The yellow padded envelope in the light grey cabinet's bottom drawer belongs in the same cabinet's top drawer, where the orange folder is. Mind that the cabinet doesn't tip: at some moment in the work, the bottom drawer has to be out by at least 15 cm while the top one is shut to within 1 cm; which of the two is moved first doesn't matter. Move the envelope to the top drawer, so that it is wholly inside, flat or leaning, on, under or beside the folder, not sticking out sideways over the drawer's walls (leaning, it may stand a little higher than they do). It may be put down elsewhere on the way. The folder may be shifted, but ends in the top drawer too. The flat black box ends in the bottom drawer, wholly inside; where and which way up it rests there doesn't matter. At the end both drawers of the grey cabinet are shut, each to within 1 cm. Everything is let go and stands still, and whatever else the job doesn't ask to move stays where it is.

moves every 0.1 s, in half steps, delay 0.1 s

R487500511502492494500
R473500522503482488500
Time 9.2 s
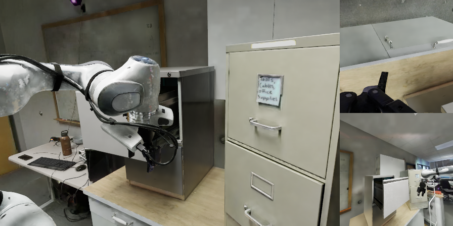C513 R469582419486595529428470563088e383519326

R454500539505470481500
R440500550508462473500
R431500551511456470500
R430500551511454468500
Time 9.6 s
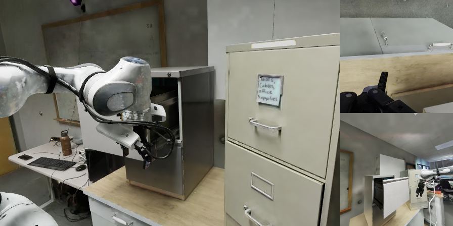C513 R464582425489595529418475552088e383520323

R431500547512454466500
R431500547512454466500
R431500547512454466500
R433500547510454465500
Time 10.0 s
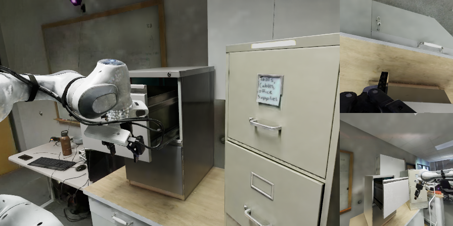C513 R453582434496595532406485531088e382525317

R435500548510454465500
R435500548510454465500
R436500549512452466500
R436500549512452466500
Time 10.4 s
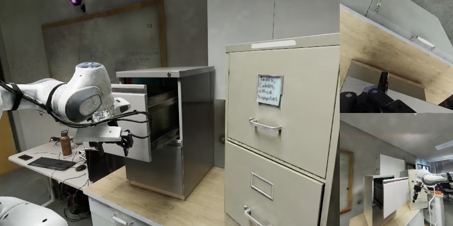C513 R442582442502593536400500508088e384528312

R436500549512452466500
R436500550510454465500
R436500550510454465500
R438500551510454465500
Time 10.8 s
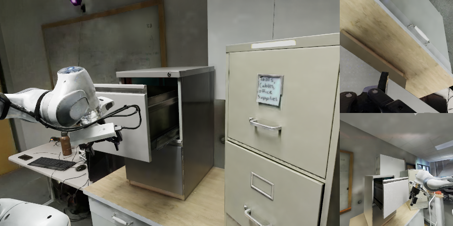C513 R432583450507590542402515484088e388529309

R437500553510454465500
R437500553509454467500
R437502555509452467500
R438502559509452467500
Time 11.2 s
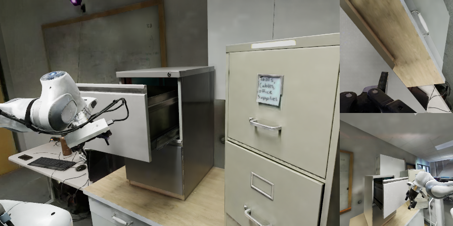C513 R422582458511586549412531464088e392529309

R437504561507452467500
R437504561507454467500
R436504563507454467500
R436504563507454467500
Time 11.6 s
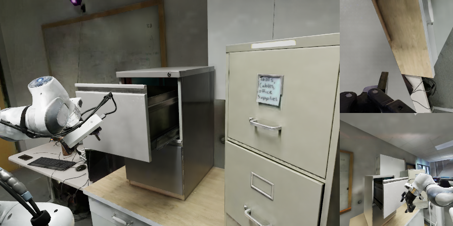C513 R412582466512582556429546447088e397526312

R436504563507454469500
R439502562507456469500
R457500558505466474500
R476498556504476480500
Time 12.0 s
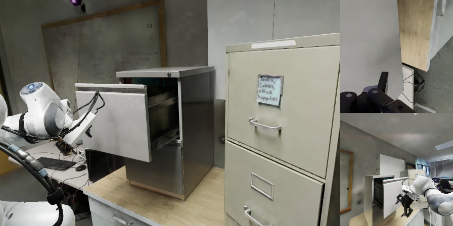C513 R402583474511578562450558436088e399521318

R496494551502486484500
R509492550501494488500
R517492549501498490500
R522492548501500490500
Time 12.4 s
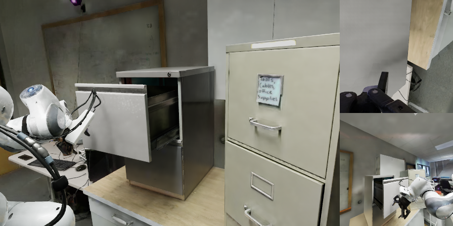C513 R400584479511576564458562433088e399518323

R524492548501502490500
R524492548501502490500
R528492556504504487500
R532494563504508485500
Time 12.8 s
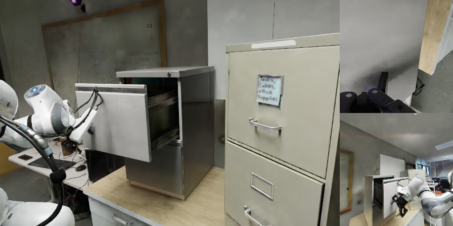C513 R403584484514576564460563434088e397515329

R542494578507512481500
R551494591510516480500
R558492604510518478500
R564492614510520478500
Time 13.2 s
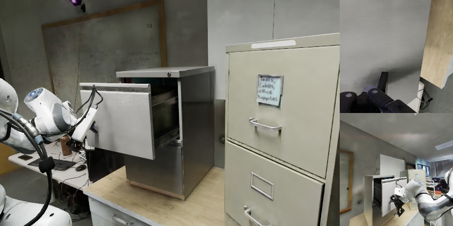C513 R407585490525572565463569438088e390513337

R557490601509518484500
R558490604510518486500
R558488604511518484500
R551488591510516486500
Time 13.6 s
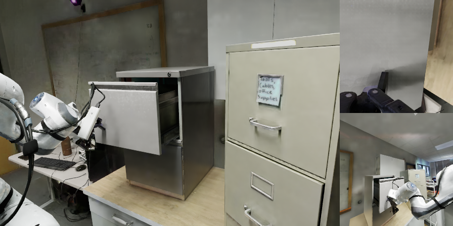C513 R414586502538566565466575444088e381512351

R554488594513516485500
R555488599513518485500
R550488587512516487500
R553488592510516486500
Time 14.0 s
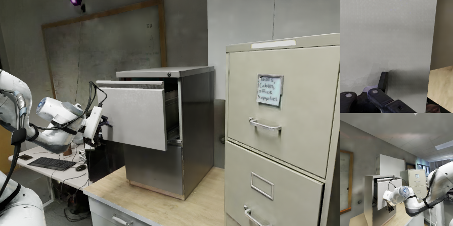C513 R421586513549559564469581450088e376513365

R554486594511518482500
R549486584511516484500
R548484582511516484500e501518585
R546480573511516484500e493524577
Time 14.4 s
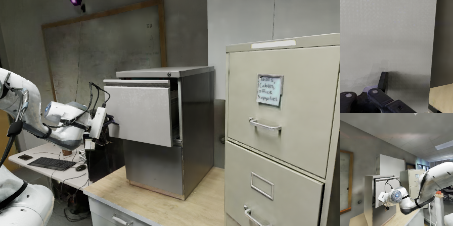C513 R427587523558552563472585455088e373515378

R543480568511516484500
R539480561509514484500
R531480546508510486500
R528480541507510483500
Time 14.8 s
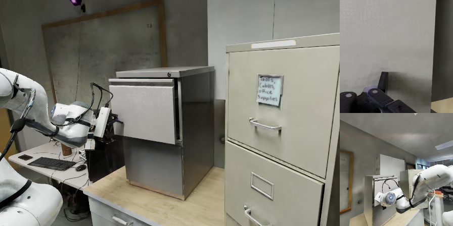C513 R432588531563548561473587459088e373517387

R525480536506510485500
R525480536506510485500
R525480536508508486500
R525480536508508486500
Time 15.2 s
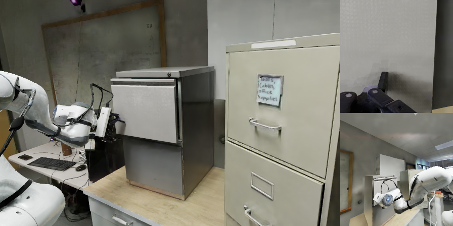C513 R434588534567546559475588461088e371520391

R525480536508508488500
R525480538508508488500
R522480533507508490500
R517480528505506489500
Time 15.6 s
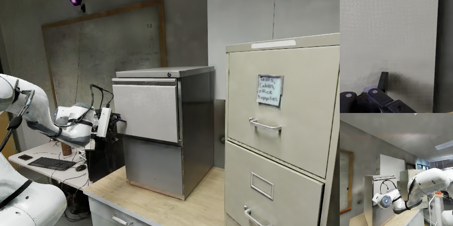C513 R435588536569543559476589462088e369522393

R514480523505506491500
R513480520506506493500
R513480520506506493500
R513480520506506493500
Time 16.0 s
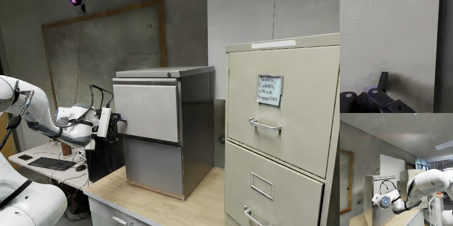C513 R436588537570542558477590463088e368523394

R512482518504504493500
R510486515504504495500
R509488513
R506492508
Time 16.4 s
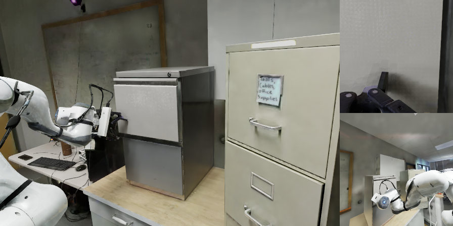C513 R437586539571540558478591464088e367524396

R503494505
hold
hold
hold
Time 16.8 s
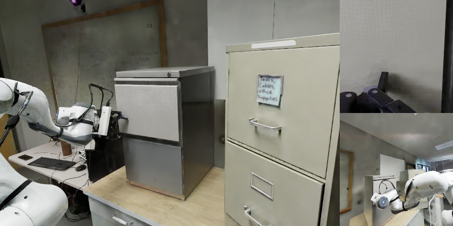C513 R438585540572538558479592465088e367525397

R501502502
R505502505
R507502510
R509502513
R509502513
R509502513
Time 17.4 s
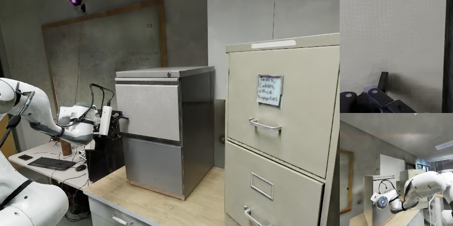C513 R438585541572538558479592466088e367525398

R511502513
R511502513
R510502515
R512502516
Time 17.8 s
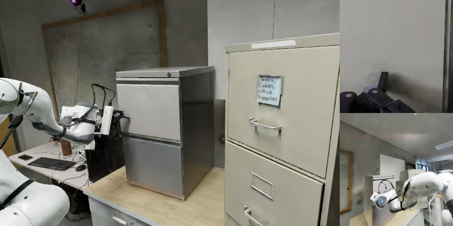C513 R439585543572538557478592467088e368526400

R512502516
R513502514
R500500500500500500500
hold
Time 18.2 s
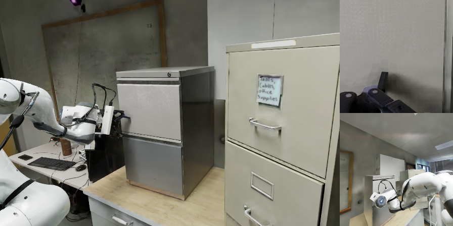C513 R440585544573538557478592467088e368526401

R499500498
hold
R488504484
R480506469498496499500
R469516456
R462526442496494499500
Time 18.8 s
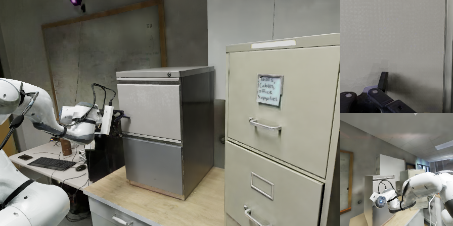C513 R439585544573538557478592467088e368526400

R468558445496496501500
R480584455496496501500
R491582466
R496582476
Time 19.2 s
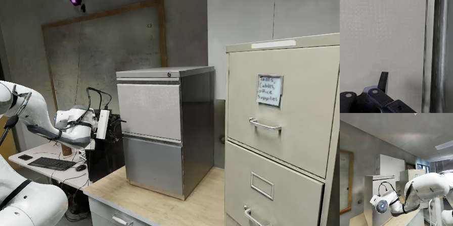C513 R435590539572538558479592466088e364527398

R494578484
R493572488
R495564488
R494554490
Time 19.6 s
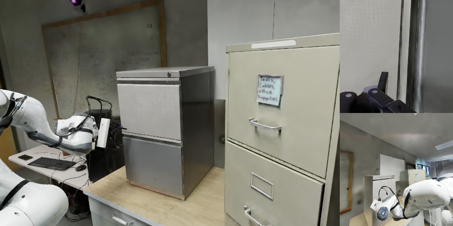C513 R435599538573537557480592466088e360532401

R493546490497496503500
R493540490497494503500
R491536489497494503500e483518501
R491532489499494504500e483516501
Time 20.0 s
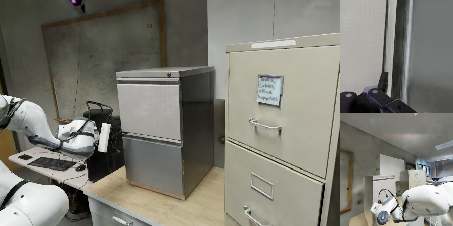C513 R436605538573537557480592466088e357535403

R491532487499496504500
R491530487
R491526487499496504500
R489520487498496506500
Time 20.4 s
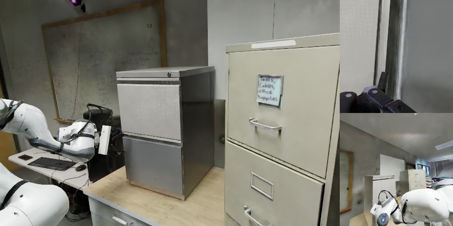C513 R436607538573536557481592466088e356538404

R491516487498496506500
R489514487496496505500
R489512487496496505500
R489512487498496506500
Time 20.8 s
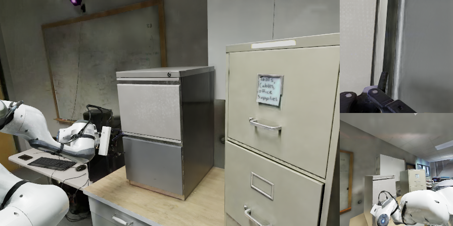C513 R436608538573536558481592466088e355539405

R491510487498496506500
R493506488
R496500491
R496494493
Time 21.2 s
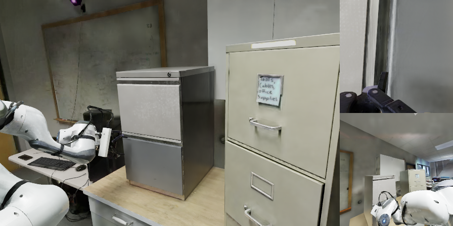C513 R435611538572539558479591465088e355539404

R497492495
R499494496
hold
hold
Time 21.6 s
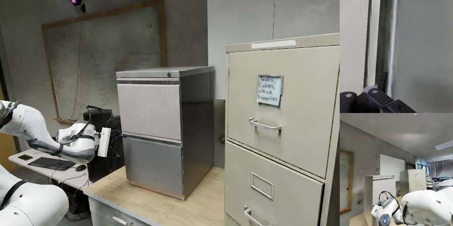C513 R435610537571538559480591465088e355538404

hold
hold
hold
hold
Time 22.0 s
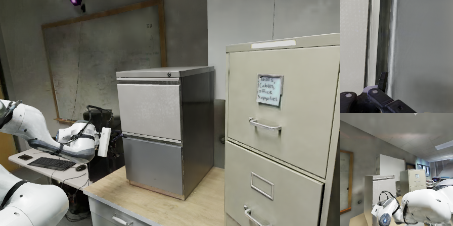C513 R435610537571539559479591465088e355538403

hold
R509506513
R516510525498502499500
R523514536
R524516546
R517510542
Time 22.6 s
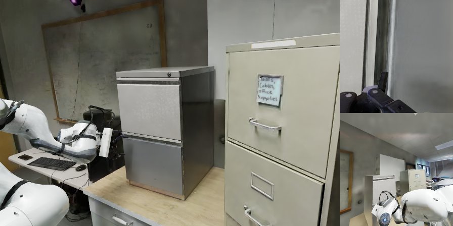C513 R437611538571539558478591465088e356538405

R515508544
R509508542
R509510540
R507510535
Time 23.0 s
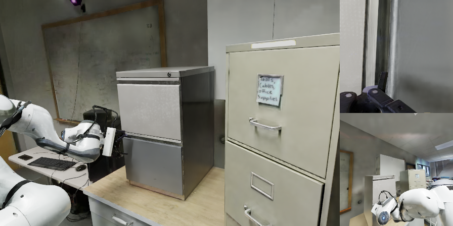C513 R439612541571540558478591465088e359539409

R507510533
R507510535
R509512536
R510512538
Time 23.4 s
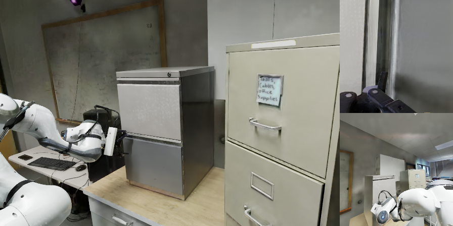C513 R440612543571540558477591465088e360539410

R509512534
R506510529
R503508526
R503506526
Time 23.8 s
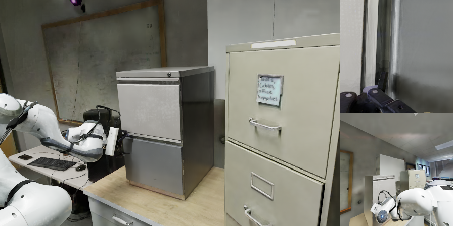C513 R441613544571540558477591465088e361540412

R504506524
R504506524
R504504522
R503500518
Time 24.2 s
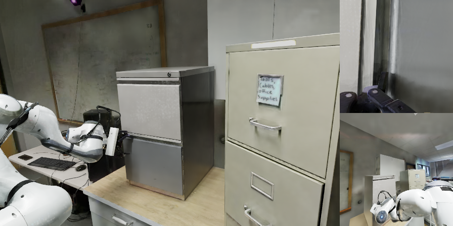C513 R441614546571540557477591464088e361541413

R503498511
R500494506
R499492502
R499492502
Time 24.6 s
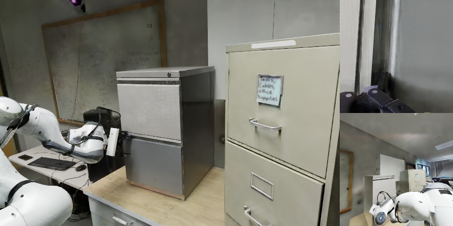C513 R441614547572539557479591464088e360543414

R499492502
R498508499
R498524499498500501500
R499548498
R500500500500500500500
hold
R499500498
R499498498
R497498495
R498498493
R496498491
R497496489
R495496488
R496496486
R494496484
R495494482
R495494482
R495506482
R495518480
R495530480
R493542479499500504500
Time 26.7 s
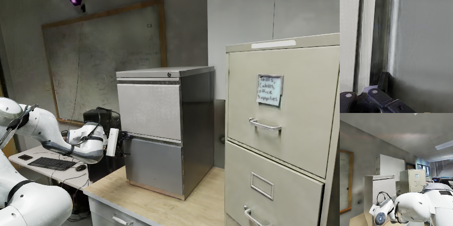C513 R441615547572539558480591464088e360544415

R494554477
R492566477496500505500
R491574474496500507500
R491584473494498507500
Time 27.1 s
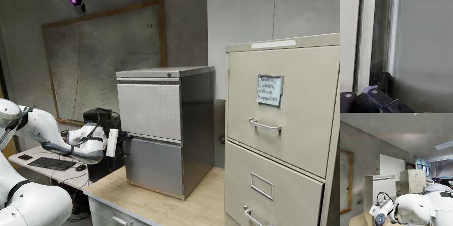C513 R441615548573538558480592465088e359545415

R487590465493498509500
R484596460492498508500
R478600452492498508500
R474602445491498510500
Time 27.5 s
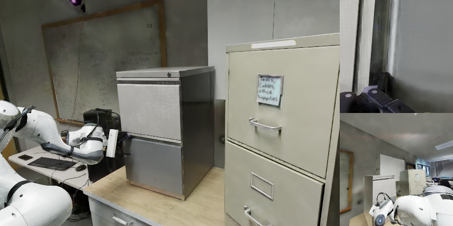C513 R441615548573536558481592466088e358546415

R465602432490498512500
R459604418488498511500
R449604402488498513500
R450604405488498513500
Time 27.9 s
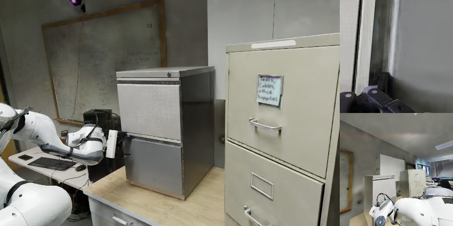C513 R441615547574534558483593467088e356548414

R454604412488498513500e460506464
R450604405487498515500
R455604415487498515500
R443604394487496515500
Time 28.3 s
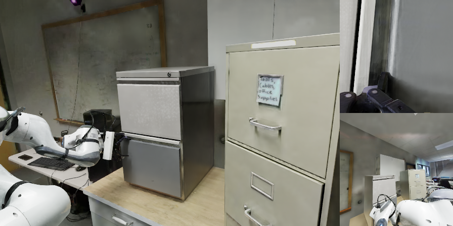C513 R439615543574533558483593468088e352548411

R447604402487496515500
R453604410487496515500
R444604395487498515500
R450604405485496517500
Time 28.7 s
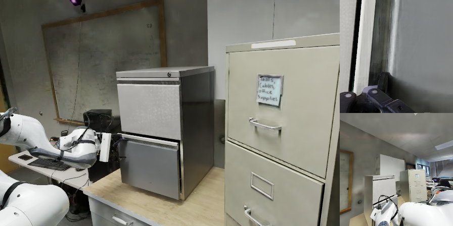C513 R436615538574533558484593468088e349548407

R452604412485496517500
R458604422485496517500
R449604402485496517500
R449604407485496517500
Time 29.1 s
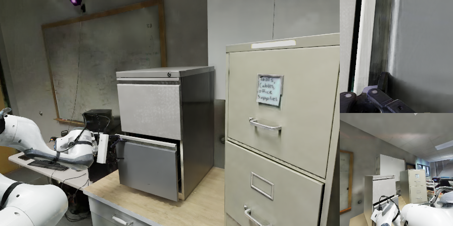C513 R434615535575533558484593468088e347548404

R453604410485496517500
R441604392485496517500
R447604400485496517500
R451604407485498517500
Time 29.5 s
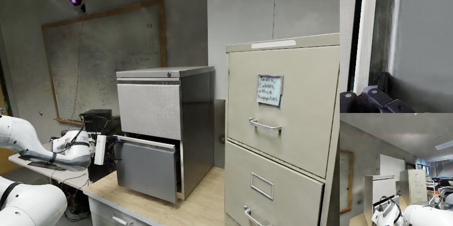C513 R432615531575533558484593468088e345547401

R454604414485498517500
R444604397485498517500e479486442
R447604400484498518500e482486447
R448604404484498518500
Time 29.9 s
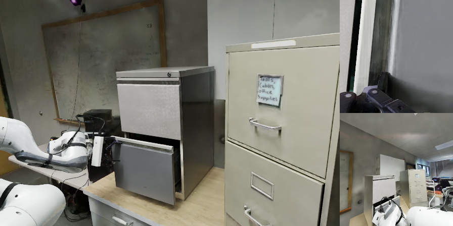C513 R430615528575532558484593468088e343547397

R440604389485496517500
R447604400485496517500
R451604407485496517500e490482454
R455604415485496517500
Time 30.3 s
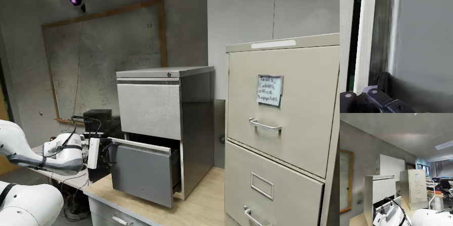C513 R427615523574533558484594469088e340547392

R446604397485498517500
R447604402485498517500
R450604405483498516500
R440604389482496518500
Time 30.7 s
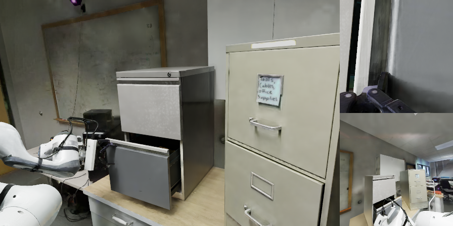C513 R425615520575532558484594469088e339547388

R446604397482496518500
R449604407484496520500
R452604412484496520500
R443604394482496520500
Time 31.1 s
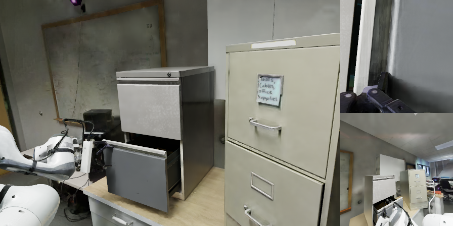C513 R422615515575531558485594469088e337546383

R445604399482496520500
R448604404482496520500
R440604389482496520500
R445604399481496522500
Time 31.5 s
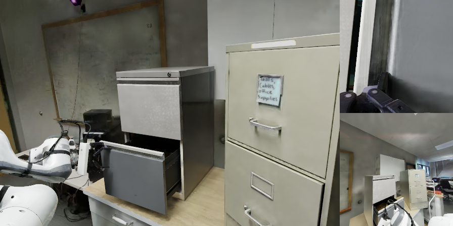C513 R420615511575530559486594470088e337546379

R449604407481498522500
R454604412481498522500e522458458
R442604396481498522500e528450439
R447604400481496522500
